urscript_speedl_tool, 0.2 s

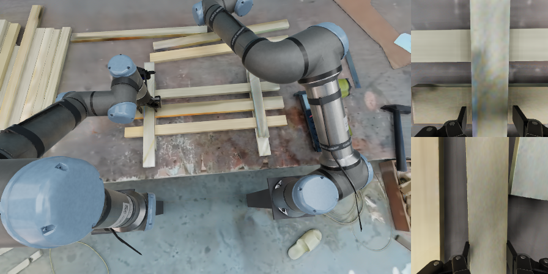R 71 877 827, 0 100 0, -20 0 98, 47. L -258 842 389, -1 100 0, 100 1 8, 62. Camera 895, -1 95 30, 100 1 0

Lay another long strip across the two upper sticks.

speedl(in_tool([0.012, -0.033, -0.109, 0.00, 0.00, 0.00]), a=5) # right
rq_move(234) # right
speedl(in_tool([-0.003, -0.057, -0.117, -0.01, -0.01, 0.00]), a=5) # left
rq_move(72) # left
